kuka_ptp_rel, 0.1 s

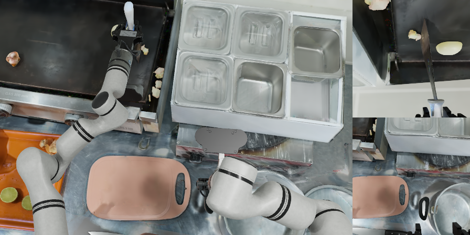R joints 129 50 -133 -69 -56 -116 250, 256 -73 418, 25 3 -97, 12 -99 0, 54. L joints -68 -76 112 66 159 53 -56, 703 231 378, 96 6 -26, -6 100 0, 26. Camera 2 -21 1329, 41 7 -91, 17 -99 0

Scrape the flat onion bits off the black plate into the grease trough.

R: GRIP(54.4)
L: PTP_REL {A1 -0.40, A2 -0.39, A3 0.16, A4 -0.22, A5 0.04, A6 -0.32, A7 0.13}
L: GRIP(0.0)
